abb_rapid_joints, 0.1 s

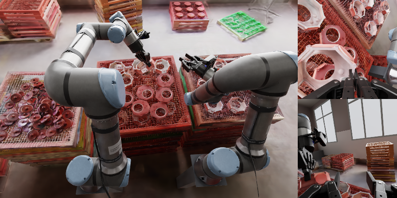R joints -82 -120 -129 69 122 7, 577 -221 280, 77 63 0, 63 -77 -13, 55. L joints -94 -115 -77 -94 58 47, 571 -15 235, -28 -52 -81, -64 -53 56, 5. Camera -123 26 954, 53 -3 -85, -6 -100 0
T_ROB_R: MoveAbsJ [-82.3,-120.0,-128.7,68.6,121.9,7.1], vmax, fine, tool0;
T_ROB_R: g_MoveTo 54.9;
T_ROB_L: MoveAbsJ [-93.9,-114.7,-77.4,-94.3,57.6,46.6], vmax, fine, tool0;
T_ROB_L: g_MoveTo 5.0;

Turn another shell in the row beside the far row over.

T_ROB_R: MoveAbsJ [-83.0,-120.0,-128.6,68.6,121.9,7.1], vmax, fine, tool0;
T_ROB_R: g_MoveTo 55.3;
T_ROB_L: MoveAbsJ [-105.7,-116.4,-89.0,-62.2,84.5,42.4], vmax, fine, tool0;
T_ROB_L: g_MoveTo 0.2;
